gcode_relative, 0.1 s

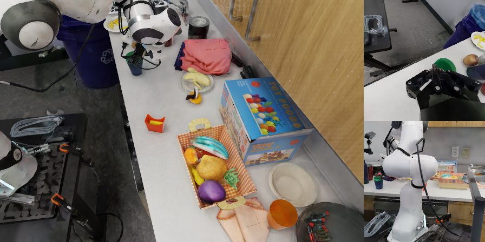R 420 458 102, -56 34 -75, 33 93 17, 3. Camera 539 -469 800, 8 62 -78, 99 -12 0

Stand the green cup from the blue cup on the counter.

G91 G1 X0.1 Y0.1 Z7.9 A0.0 B0.0 C0.0 S0.3
